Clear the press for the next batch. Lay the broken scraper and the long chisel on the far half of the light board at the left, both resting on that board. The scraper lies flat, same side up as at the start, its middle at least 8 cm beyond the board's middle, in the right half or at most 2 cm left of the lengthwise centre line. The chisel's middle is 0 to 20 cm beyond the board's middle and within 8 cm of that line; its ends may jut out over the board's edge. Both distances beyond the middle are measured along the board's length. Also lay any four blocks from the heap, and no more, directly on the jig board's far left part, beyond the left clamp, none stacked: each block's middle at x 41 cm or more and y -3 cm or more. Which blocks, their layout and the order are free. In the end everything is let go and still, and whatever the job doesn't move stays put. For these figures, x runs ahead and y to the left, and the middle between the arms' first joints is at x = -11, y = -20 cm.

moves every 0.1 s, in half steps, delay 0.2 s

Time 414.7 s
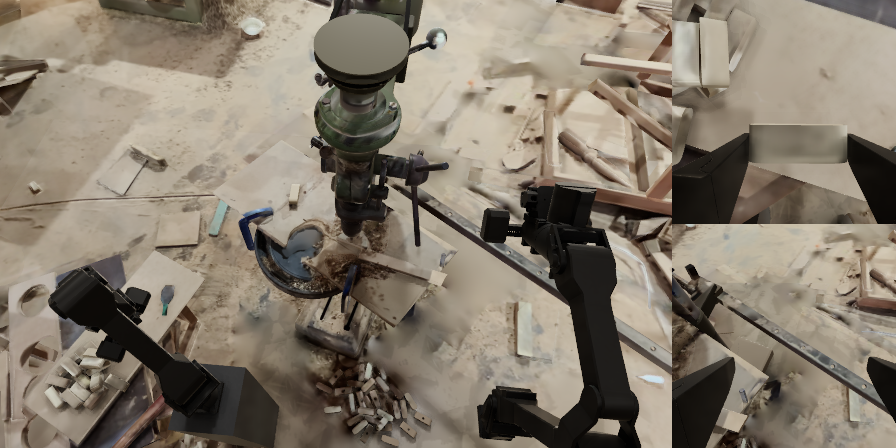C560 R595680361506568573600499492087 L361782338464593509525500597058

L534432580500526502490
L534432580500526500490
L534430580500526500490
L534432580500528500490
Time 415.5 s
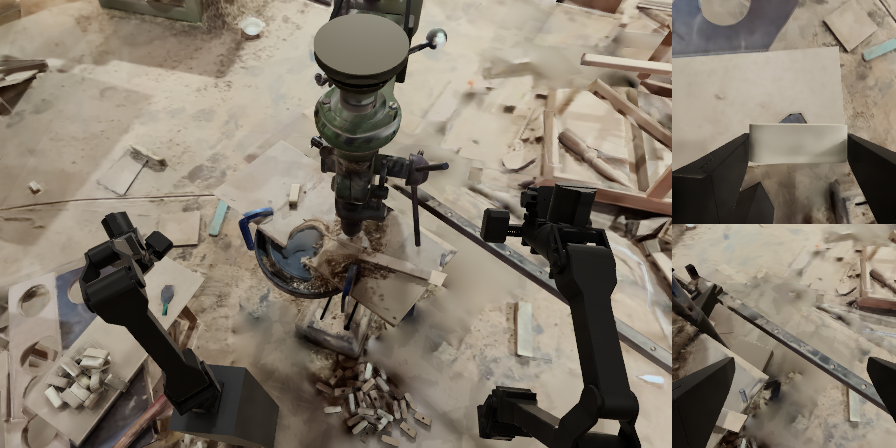C560 R595680361506568573600499492087 L375755370470593521558500581058

L536432582500528500490
L534432580500526500490
L533436575500526500490
L531444565500522500490
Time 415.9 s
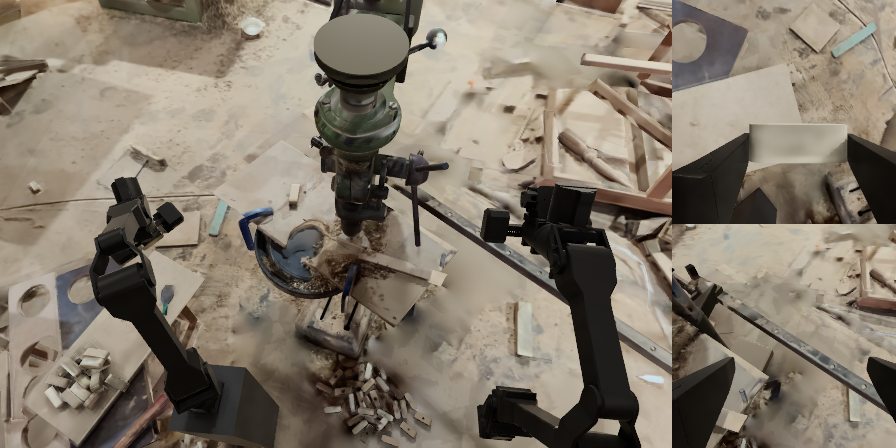C560 R595680361506568573600499492087 L382742386474593527572500569058

L526450558500518502490
L513474531500508500490
L502490511
L496504497
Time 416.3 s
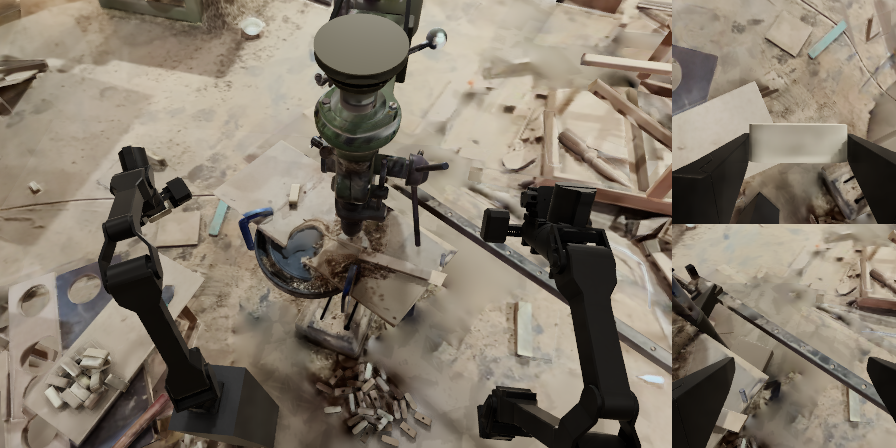C560 R595680361506568573600499492087 L387732398478593530581500559058

hold
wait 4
L516502511500506500490
L563506544500522500490
L624512576500540500490
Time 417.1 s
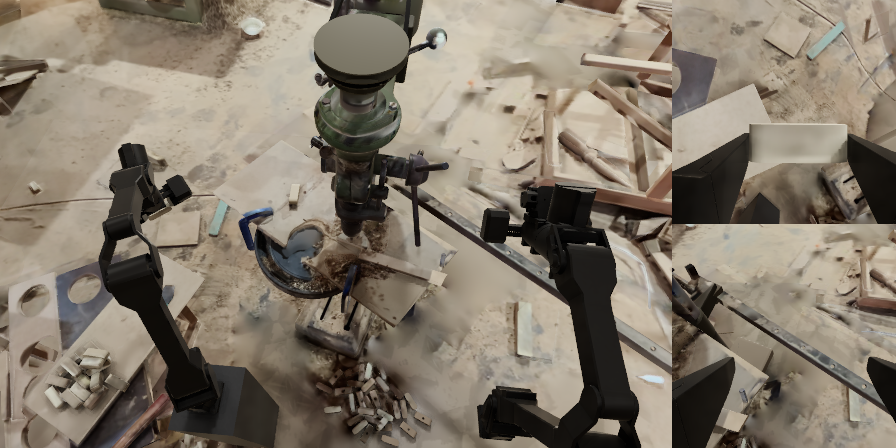C560 R595680361506568573600499492087 L389733399478593530582500557058

L680516595500556500490
L717520591500564500490
L733526572500566500490
L725524548502562500490
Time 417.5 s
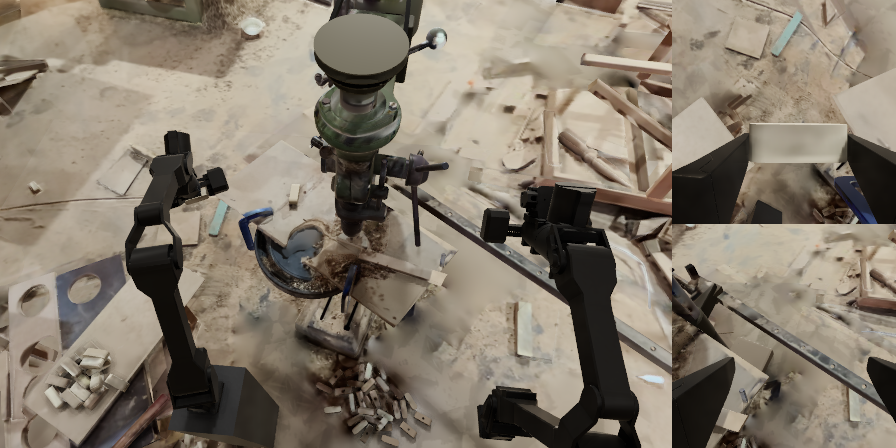C560 R595680361506568573600499492087 L426737416492593536598500522058

L685522522500548500490
L619514508500530502490
L546506503500512500490
L506502501
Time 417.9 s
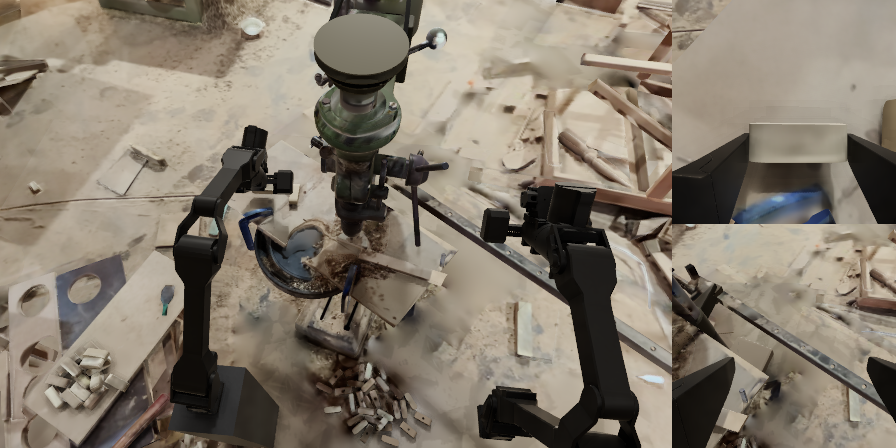C560 R595680361506568573600499492087 L458741421503593537600499492058

L498498502
L500498500
hold
hold
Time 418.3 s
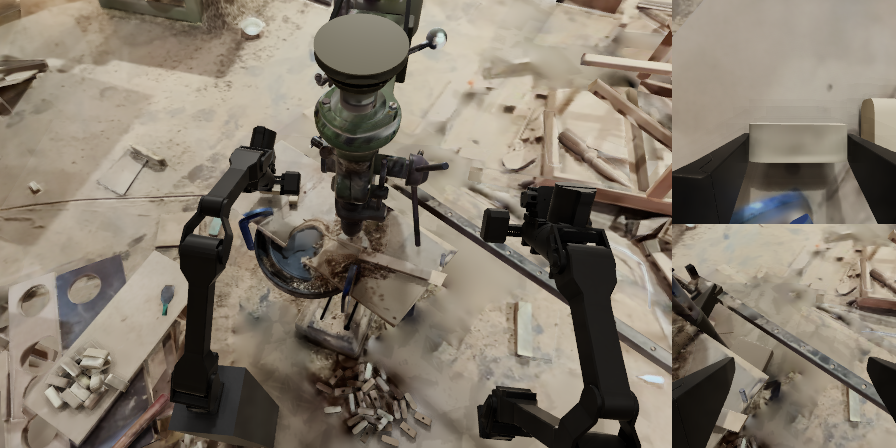C560 R595680361506568573600499492087 L458741421503593537600500492058

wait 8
L498504500
L500508500
L502510498
L500510500
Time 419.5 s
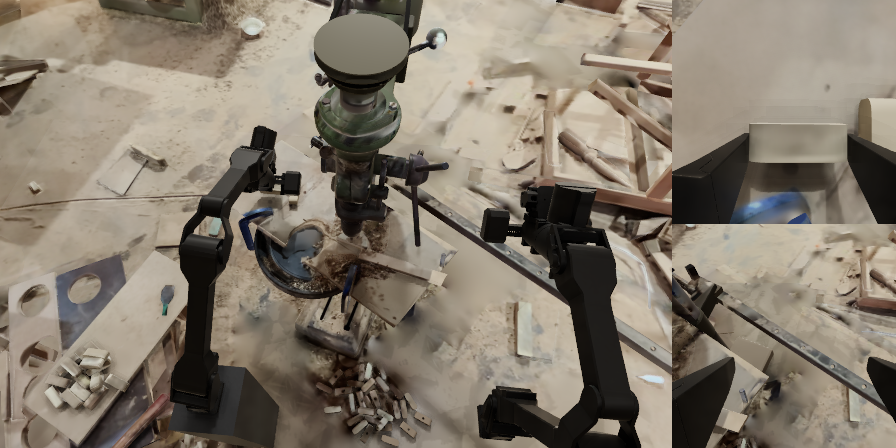C560 R595680361506568573600499492087 L458741421504593537600499492058

L500514498
L498512500
L500512498
L500512500
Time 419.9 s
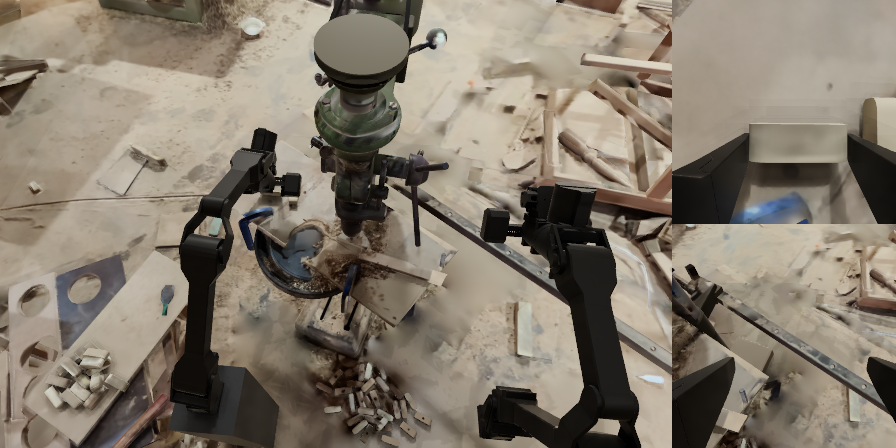C560 R595680361506568573600499492087 L458743421504593537600499492058

L498512500
L500512498
L500508498
L500506498
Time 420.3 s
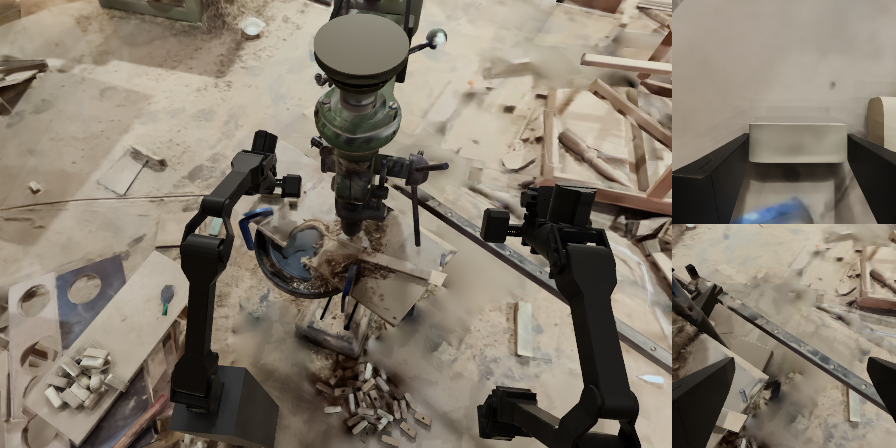C560 R595680361506568573600499492087 L458745421504593538600499492058

hold
L500504498
L500504498
hold
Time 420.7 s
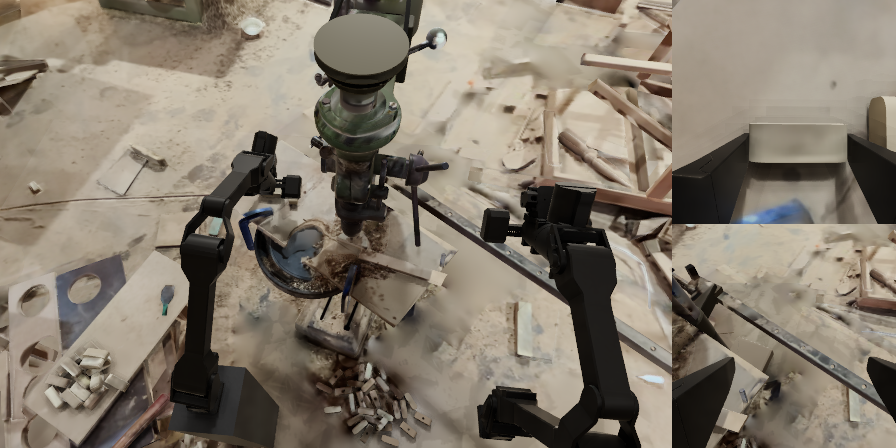C560 R595680361506568573600499492087 L458745421504593538600499492058

hold
hold
L500500500
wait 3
L500500500502500500517
L500498502502500500517
L498498500500500500516
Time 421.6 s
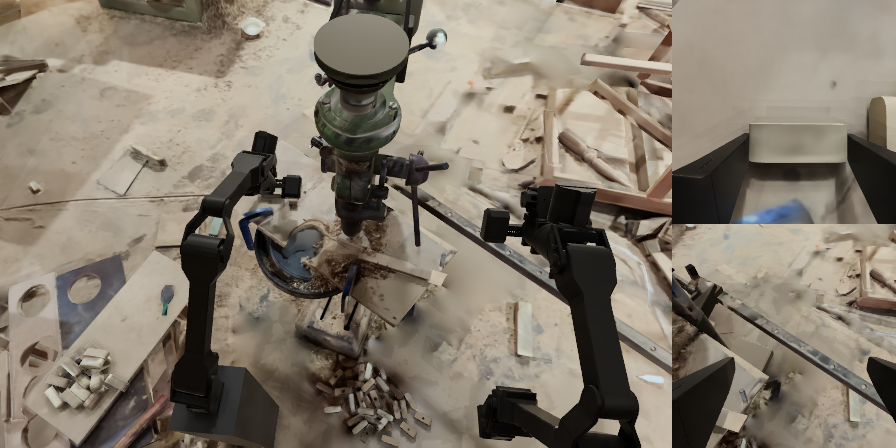C560 R595680361506568573600499492087 L458745421504593538600499492066

hold
L500480502
L502466500
L485446495
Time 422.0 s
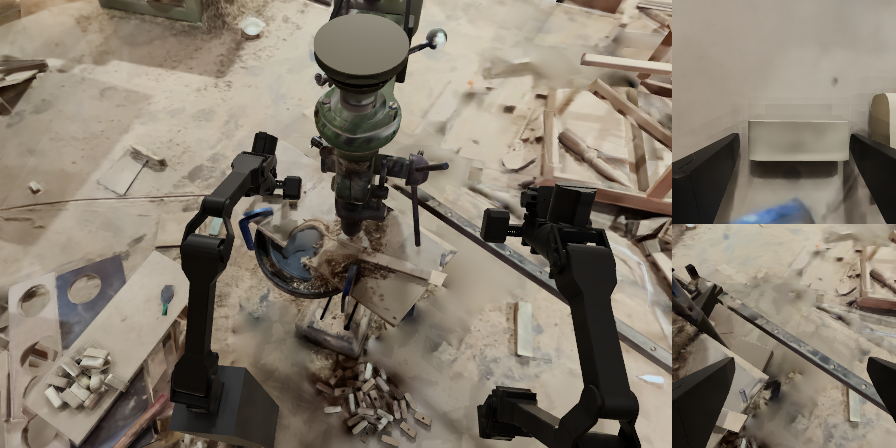C560 R595680361506568573600499492087 L458745421504593537600499492073

L464440487
L443438479
L432442473
L436452474
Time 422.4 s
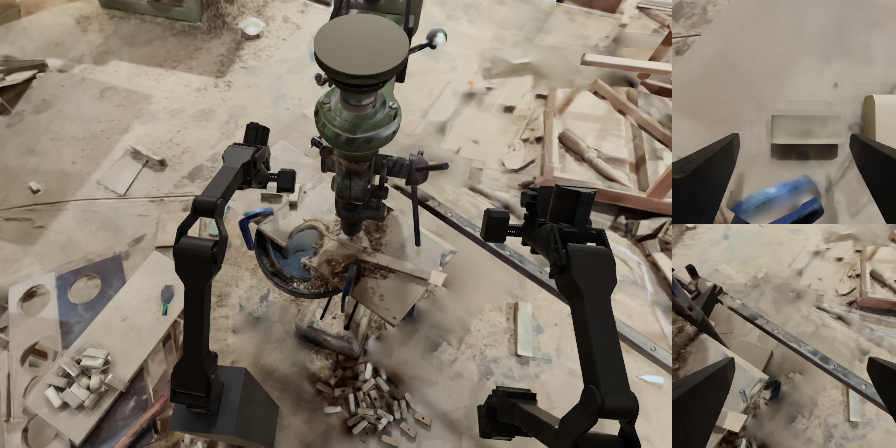C560 R595680361506568573600499492087 L450732418504593538600499492073

L443456477
L470476486
L491492494
hold
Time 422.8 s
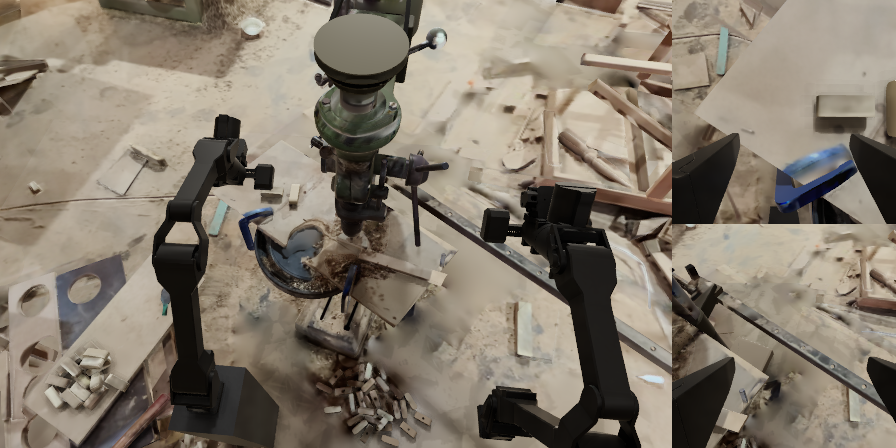C560 R595680361506568573600499492087 L440725415504593538600499492073

hold
hold
hold
hold
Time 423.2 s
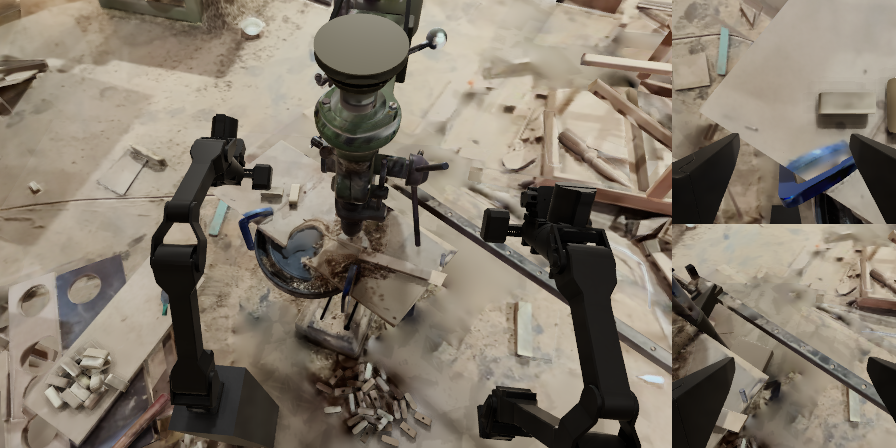C560 R595680361506568573600499492087 L441726415504593538600499492073

L490504500500498502500
L463518501500492502500
L426536503500486500500
L389556498500480500500
L356574485498474502500
L333586467498470502500
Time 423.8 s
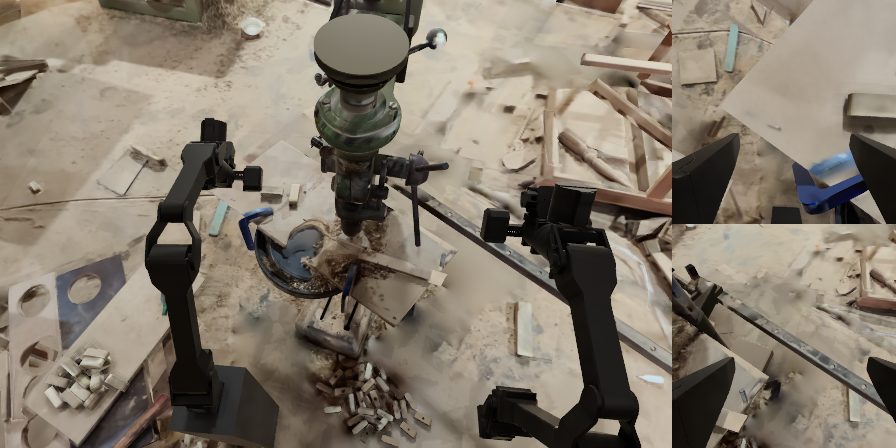C560 R595680361506568573600499492087 L424734414499593538600500503073

L315596443500466500500
L304602417500462500500
L306606386498458500500
L317606356498456500500
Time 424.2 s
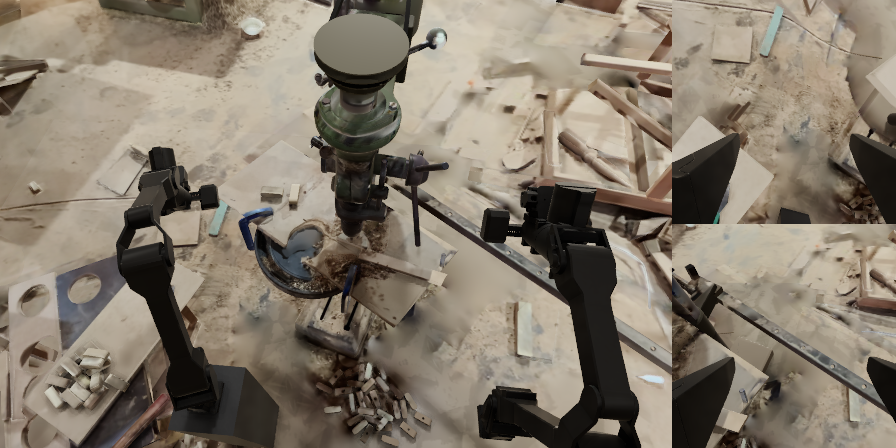C560 R595680361506568573600499492087 L387753401490593536596500528073

L337604329500456500500
L363598310500456500500
L393590299500456500500
L426580295500456500500
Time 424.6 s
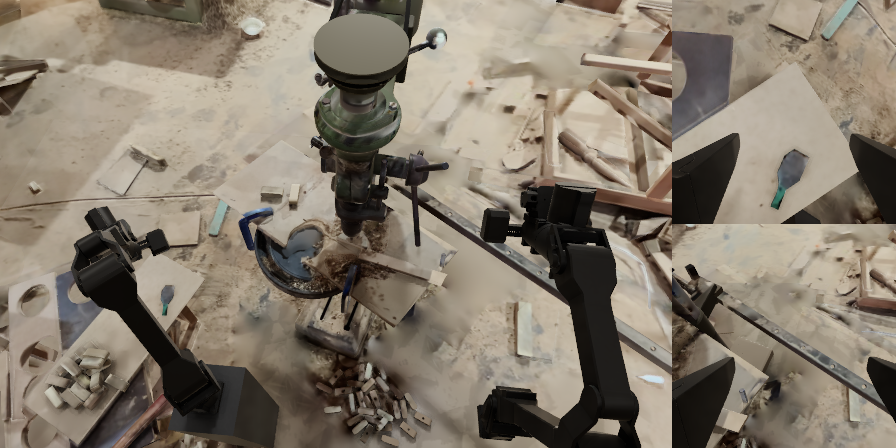C560 R595680361506568573600499492087 L359771371481593531585500553073

L454568298500456500500
L482556312500460500500
L505546332498464500500
L521534355498468500500
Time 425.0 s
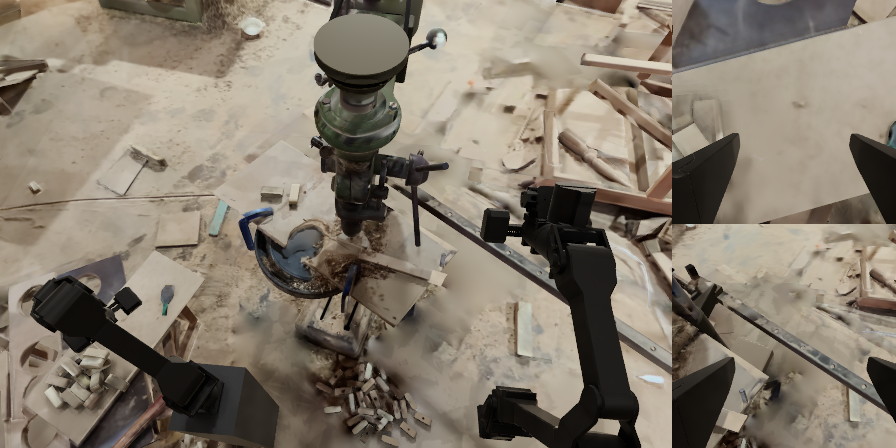C560 R595680361506568573600499492087 L349785327471593523562500578073

L528526381500472500500
L529518408500476500500
L524510437500484500500
L517504464500492500500
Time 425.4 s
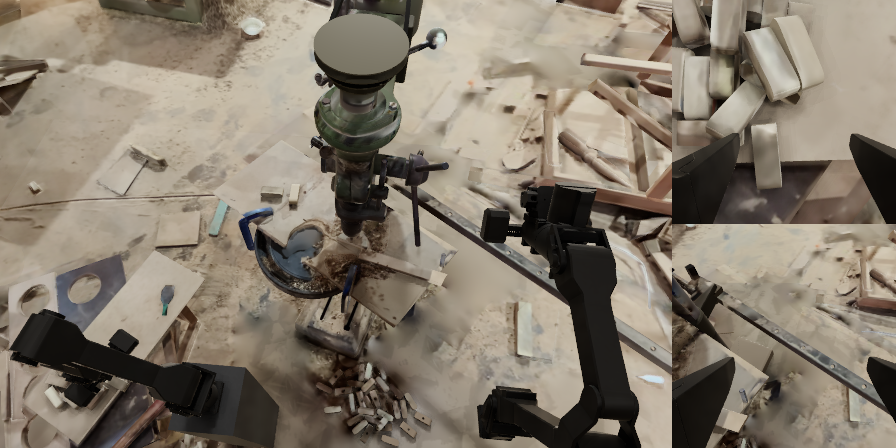C560 R595680361506568573600499492087 L354790305468593517547500589073

L507502485
hold
hold
hold
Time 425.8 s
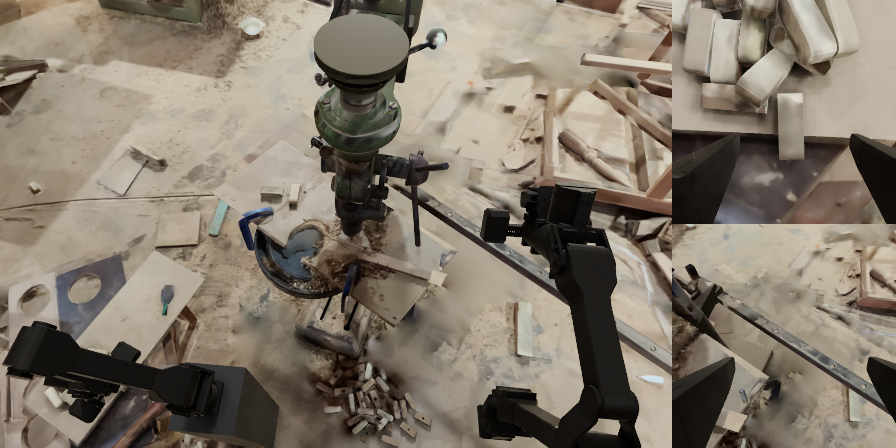C560 R595680361506568573600499492087 L355790302467593516544500590073

hold
L500510500500498500461
L500520502500498500461
L500522502500498500475
L500520500
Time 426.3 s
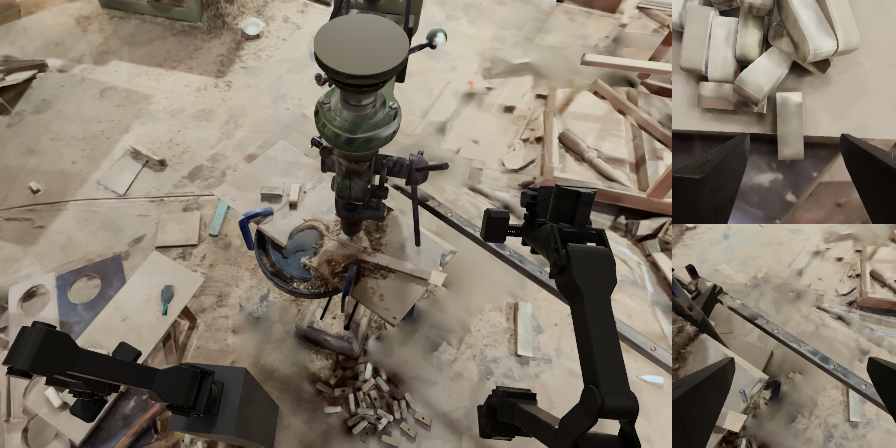C560 R595680361506568573600499492087 L356792302467593516544500590032

L504520501500500500510
L500518500
L498512500
L498510500500498500500
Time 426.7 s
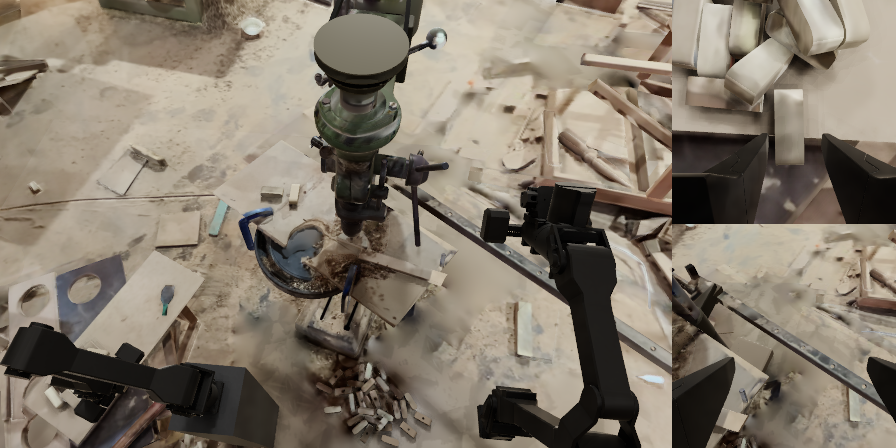C560 R595680361506568573600499492087 L356796302467593516544500590035

L500512500
L500510502
L500510502
L500510500
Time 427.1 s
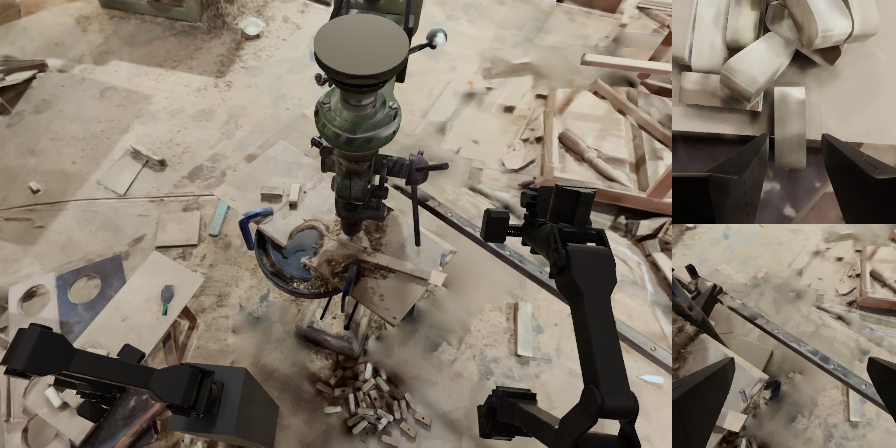C560 R595680361506568573600499492087 L356798302467593516543500590035

L498510500
L498510500
L500510500500498500500
L500510500
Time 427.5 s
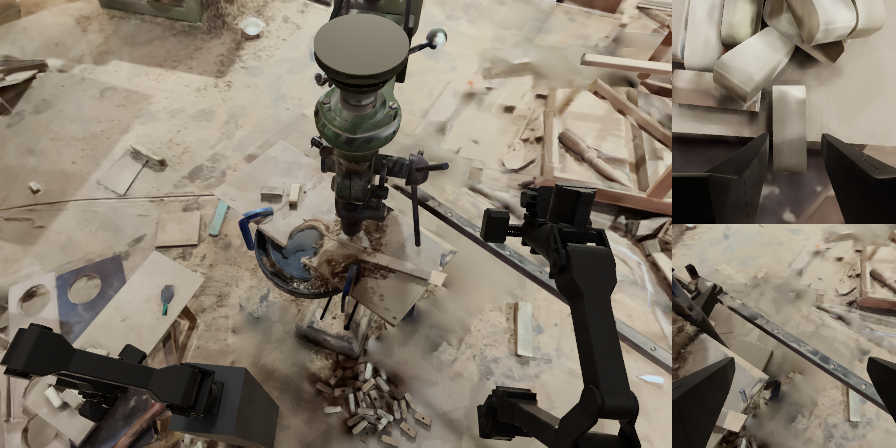C560 R595680361506568573600499492087 L356800302467593516543500590035

L500508500
L500510500
L500508500
L498508502
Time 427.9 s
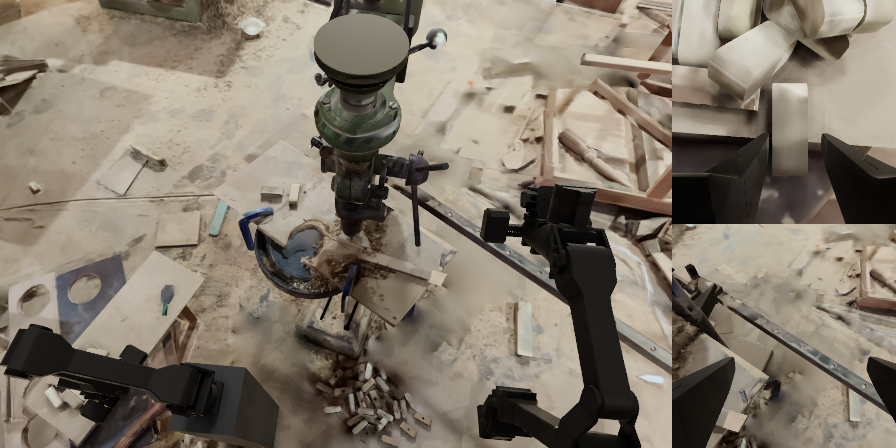C560 R595680361506568573600499492087 L356801302467593516542499591035

L500506500
hold
hold
hold
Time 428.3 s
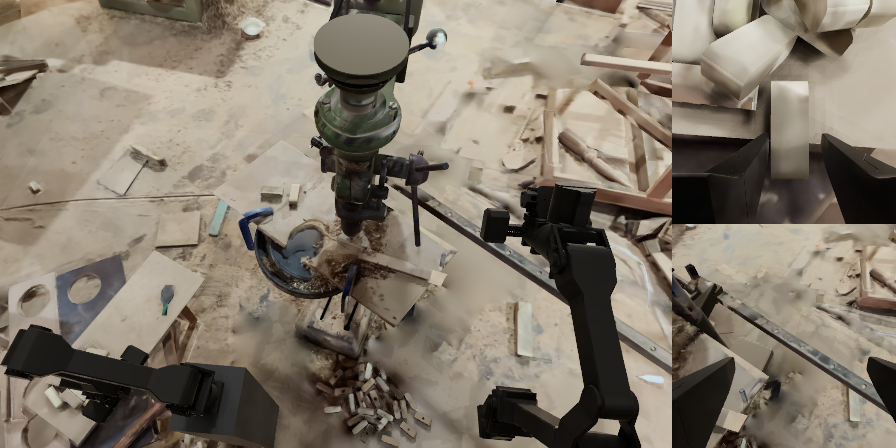C560 R595680361506568573600499492087 L356803302467593516542500591035

L500500500500498500465
L500498500500498500465
L502500500500500500479
L500500500500500500481
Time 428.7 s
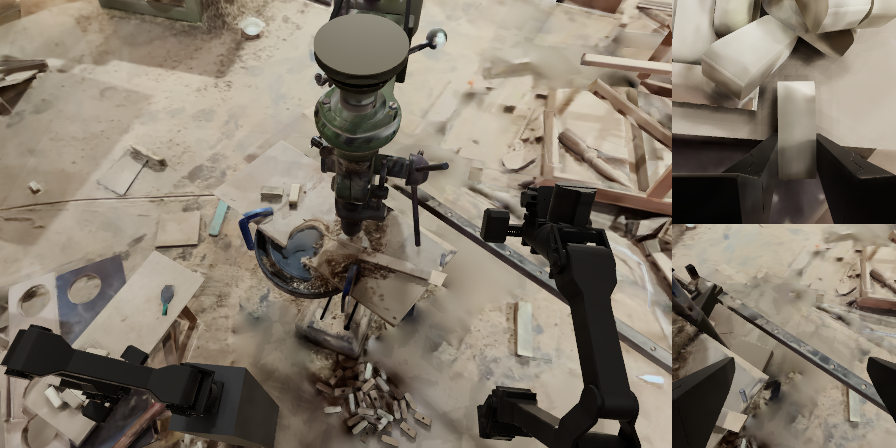C560 R595680361506568573600499492087 L356803302467593516541499591019

L500478500500500500481
L500460500500500500481
L508440524500508500490
L516430546500516500490
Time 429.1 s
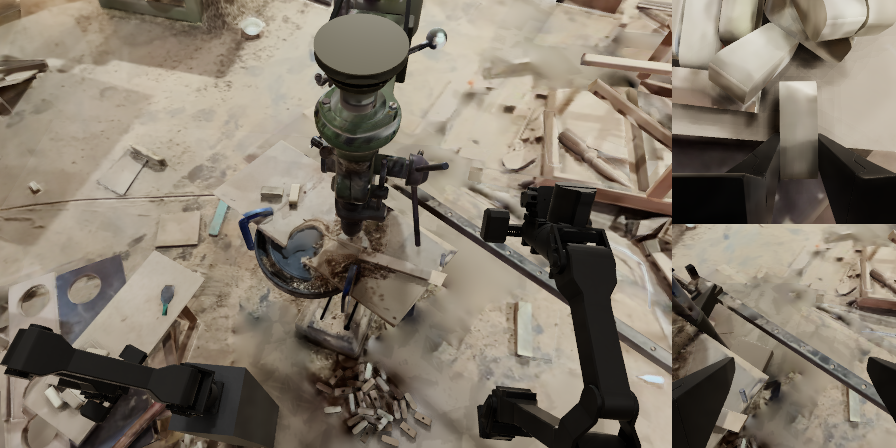C560 R595680361506568574600499492087 L355799302466593516541500591019

L526430570500522500490
L528432578500524500490
L531434585500524500490
L531436585500524500490
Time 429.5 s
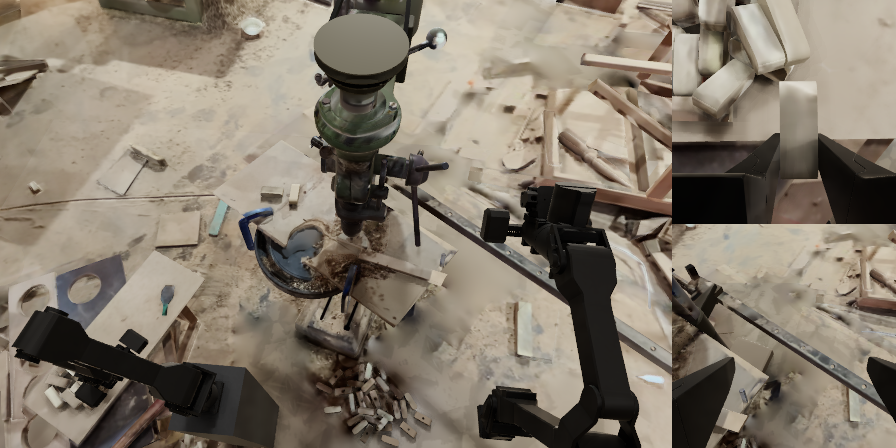C560 R595680361506568574600499492087 L360785314469593520554500584019

L529436585502524500490
L531436585502524500490
L529434587500522500490
L528432589500524500490
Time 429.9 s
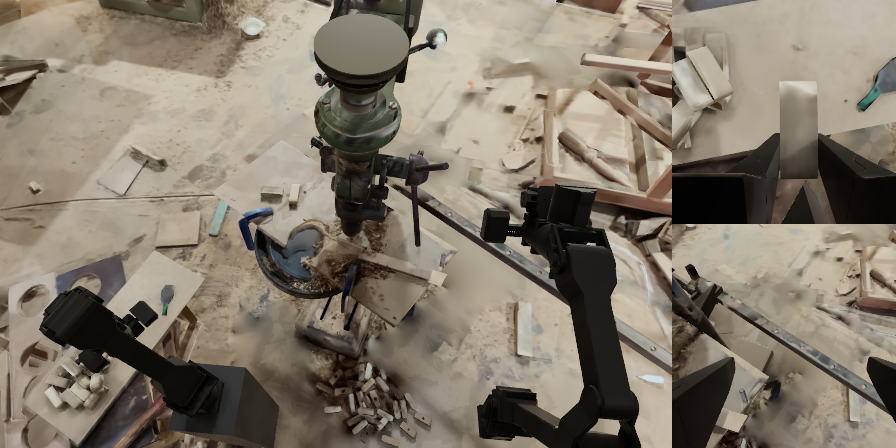C560 R595680361506568574600499492087 L366773331473593525568499574019

L527432586502524502490
L529434585502524502490
L531436587500524500490
L528432589500522500490
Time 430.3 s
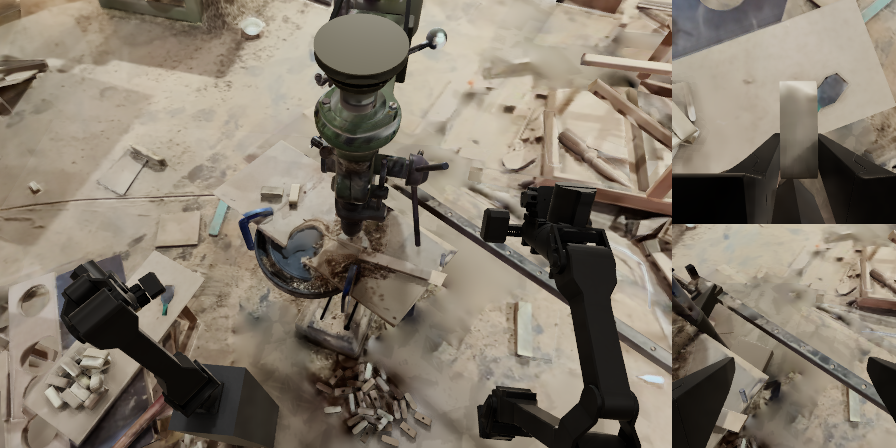C560 R595680361506568573600499492087 L373758350478593530580500560019

L529432587500522500490
L531434587500524500490
L531436585502524500490
L529438583502524500490
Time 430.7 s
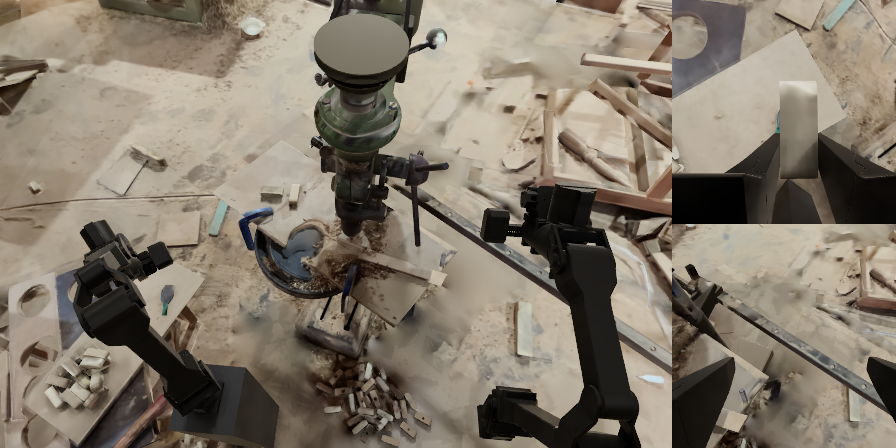C560 R595680361506568573600499492087 L378745368483593533589500546019

L526446570500520500490
L523450563500516502490
L512474535500508500490
L502490511
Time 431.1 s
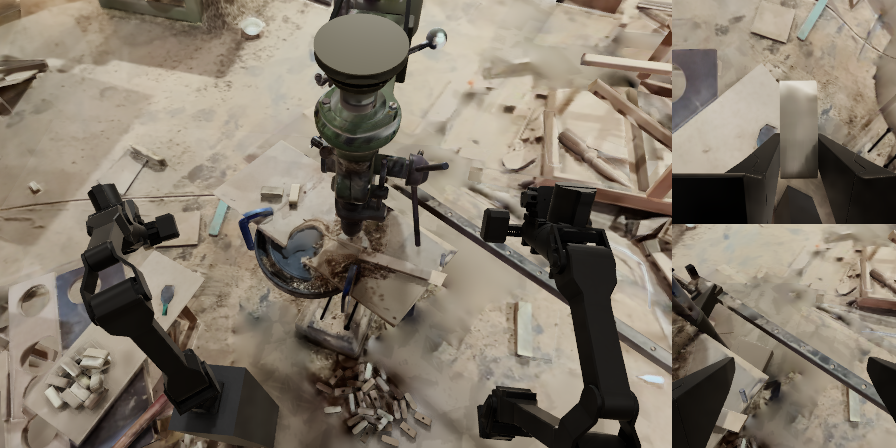C560 R595680361506568573600499492087 L383735381487593535594500534019

hold
hold
hold
hold
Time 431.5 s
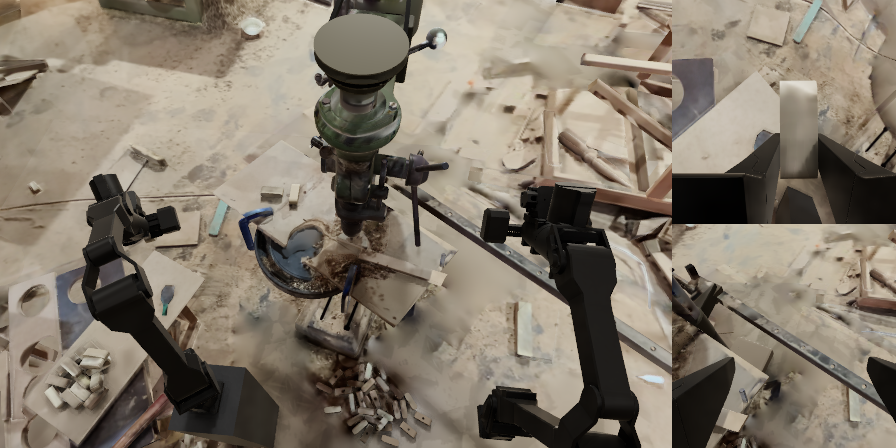C560 R595680361506568573600499492087 L383735382488593535594500534019

L511500516500502500490
L543500553500512500490
L587502600500524502490
L631506628502532500490
L670512635502538500490
L695516622500540500490
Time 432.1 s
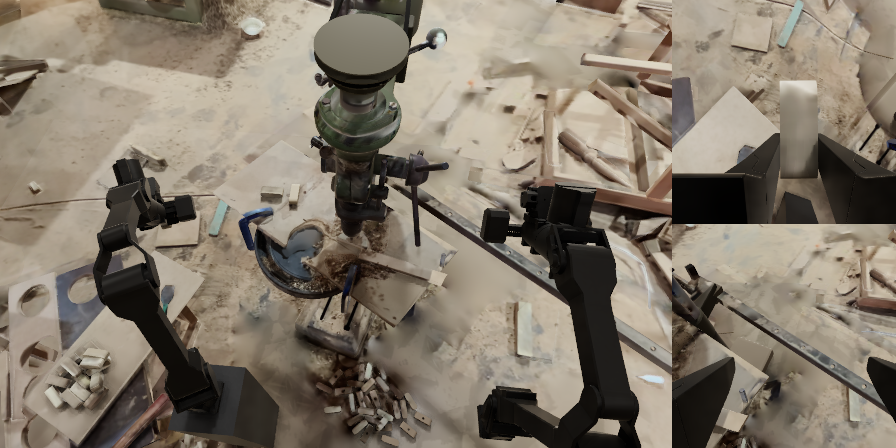C560 R595680361506568573600499492087 L403736402494593537599500516019

L695518598500536500490
L665520563500528500490
L606516532500516500490
L541506512
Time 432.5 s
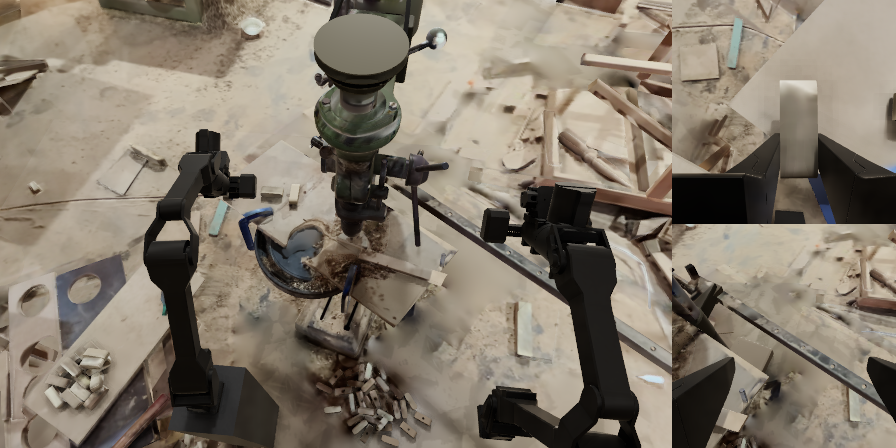C560 R595680361506568573600499492087 L439740419503593537600500493019

L506500503
L496500501
hold
hold
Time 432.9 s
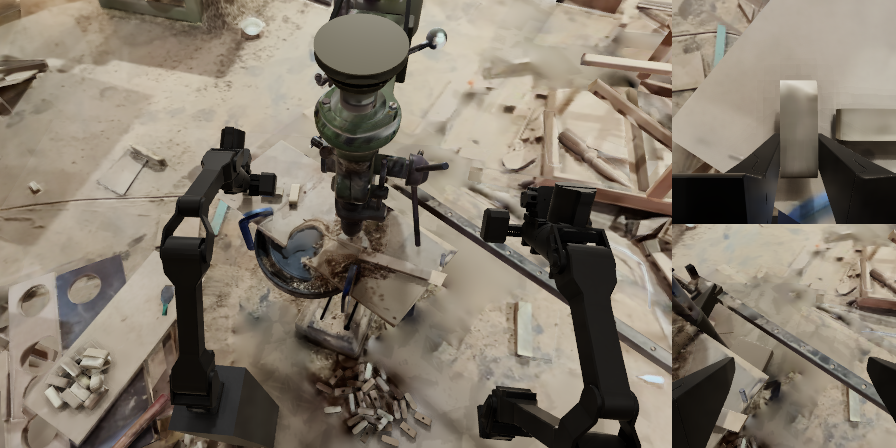C560 R595680361506568573600499492087 L441741420503593537600500492019

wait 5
L500502502
L502508500
L500512500
L500510500
L500510498
L500510500
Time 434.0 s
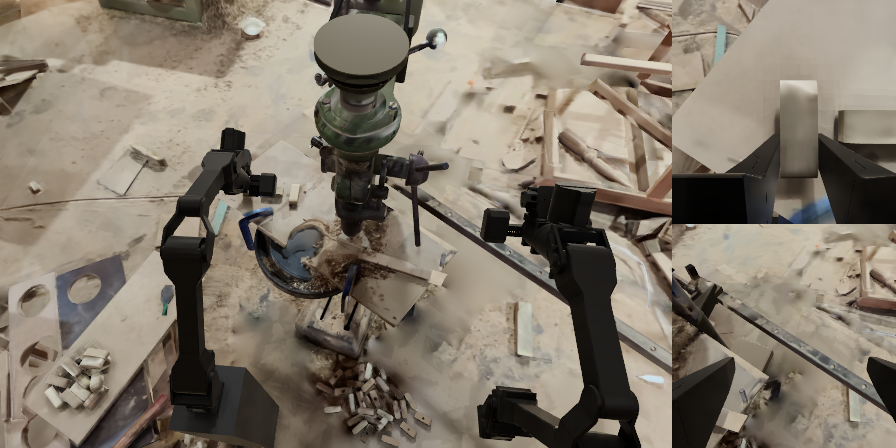C560 R595680361506568574600499492087 L441743420503593538600500492019

L500512500
L500512500
L500512498
L500510500
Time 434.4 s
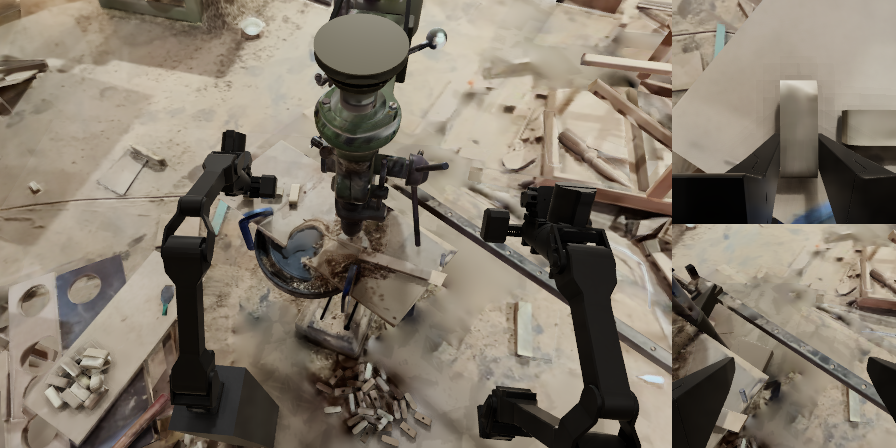C560 R595680361506568574600499492087 L441744421503593538600500492019

L500510498
L500500500
L500500500
hold
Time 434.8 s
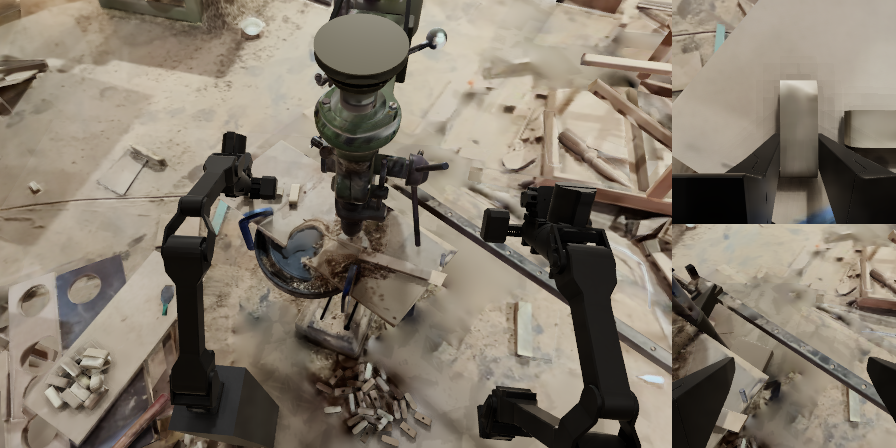C560 R595680361506568574600499492087 L441745421503593538600500492019

hold
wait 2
L500500500500500500519
L500500500502500500519
L500500500502500500518
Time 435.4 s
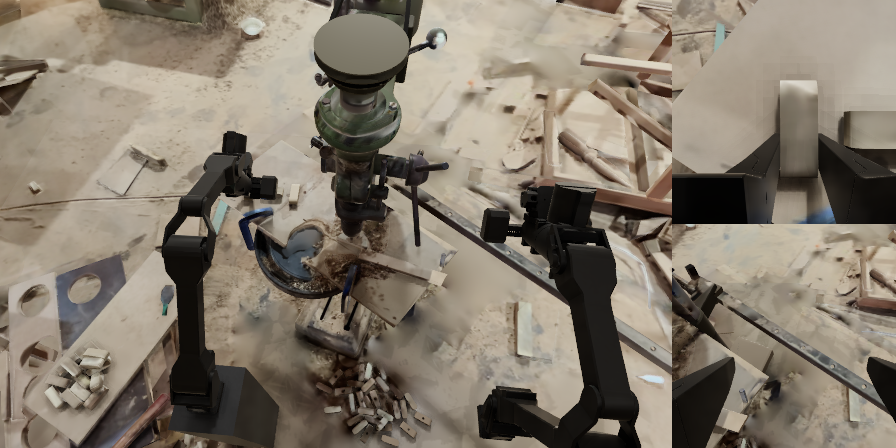C560 R595680361506568573600499492087 L442745421503593538600500492029

hold
L500484498
L500468498
L489454494
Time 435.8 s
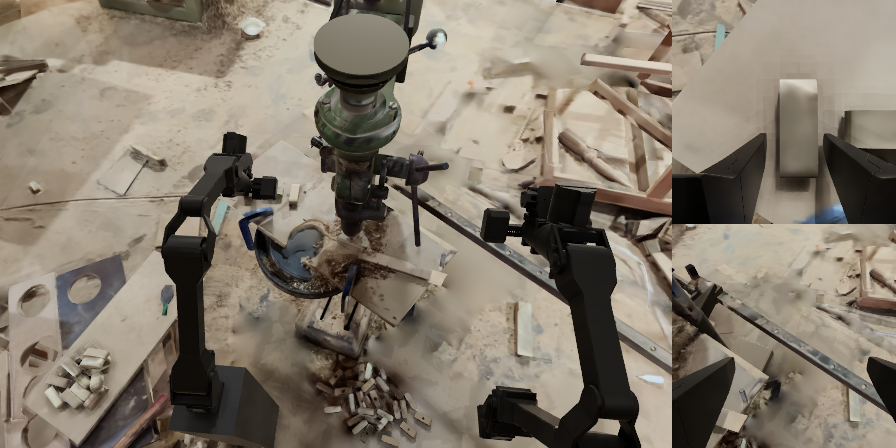C560 R595680361506568573600499492087 L441744420503593538600500492037

L479450490
L468456486
L464462483
L478480488
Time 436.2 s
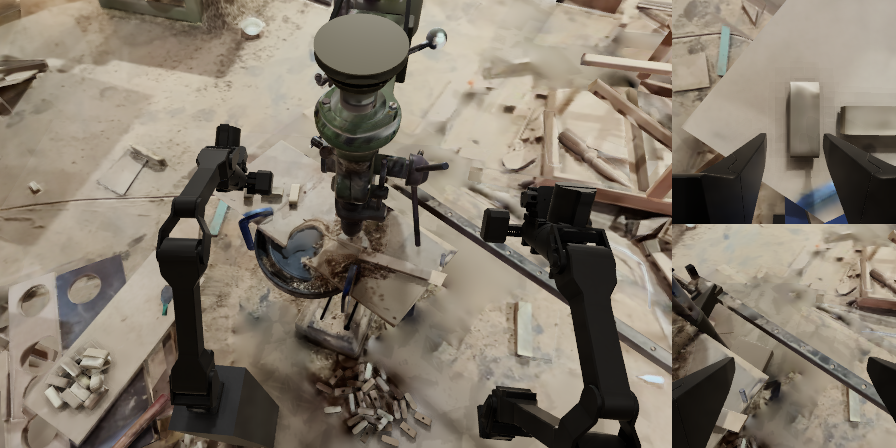C560 R595680361506568573600499492087 L437734418503592538600500492037

L495494495
hold
hold
hold
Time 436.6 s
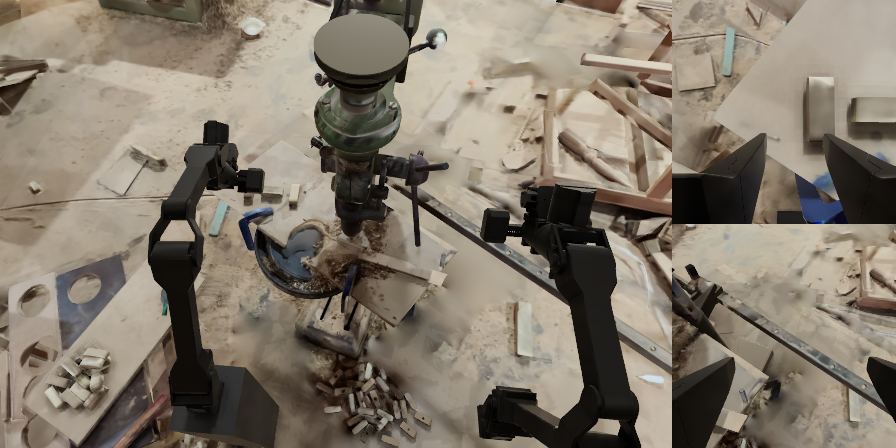C560 R595680361506568573600499492087 L435733417503592538600500492037

L491502502
L467514502500494500500
L431528501498488500500
L393540496498482500500
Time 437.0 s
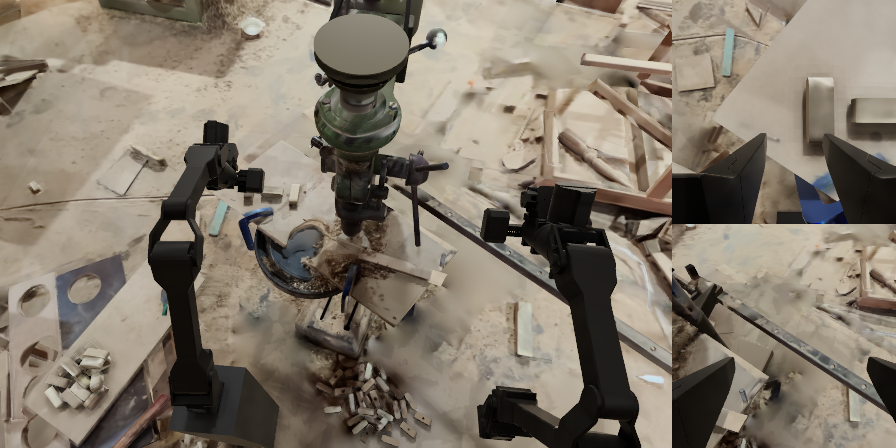C560 R595680361506568573600499492087 L433733418503592539600500493037

L362550488500476500500
L336560475500472500500
L317570458498470500500
L303576435498466500500
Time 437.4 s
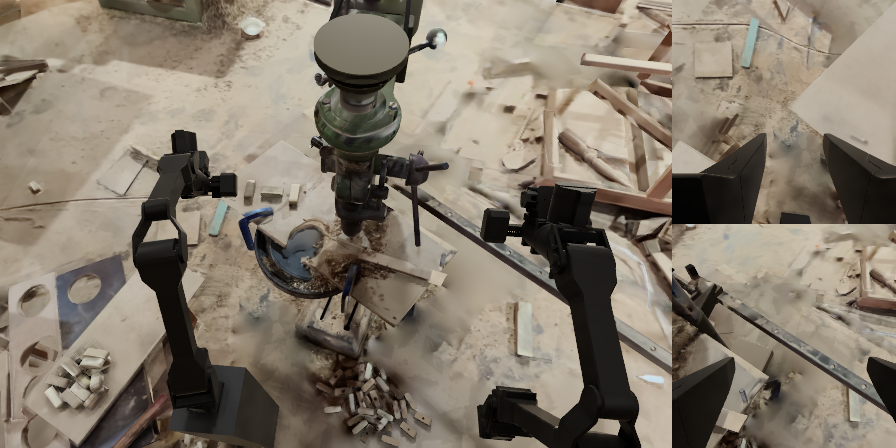C560 R595680361506568573600499492087 L407743415497592538600500510037

L301578412498464500500
L300580385498460500500
L308582362500460500500
L320582342500460502500
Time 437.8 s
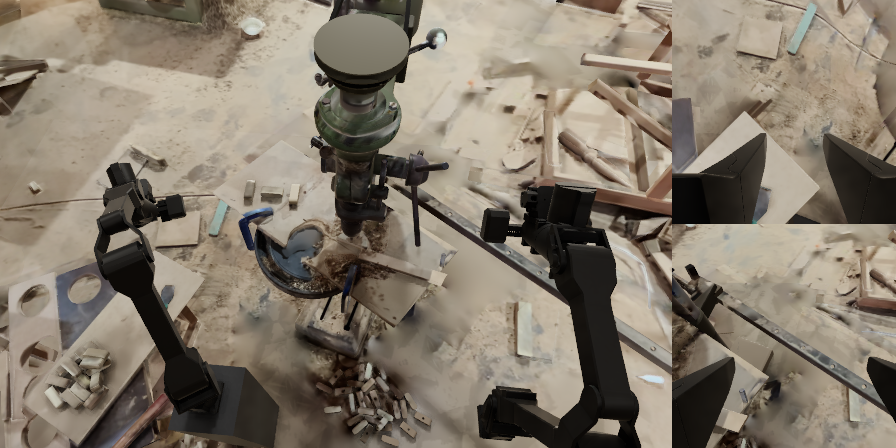C560 R595680361506568573600499492087 L362760395486593534593500538037

L341580326500460500500
L365574316500462500500
L391572311500462500500
L414564315500464500500
